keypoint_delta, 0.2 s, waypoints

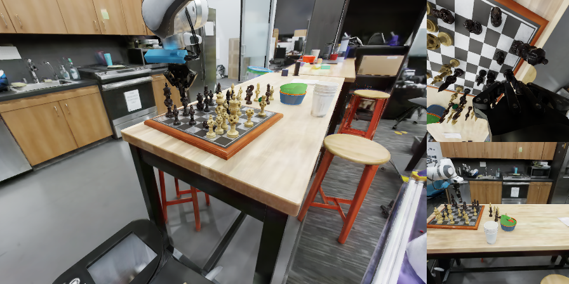R -120 180 720, 5 98 17, -94 -1 33, 13. Camera 273, -1 49 87, 100 2 0

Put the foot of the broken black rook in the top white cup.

R528458488491500503515501494
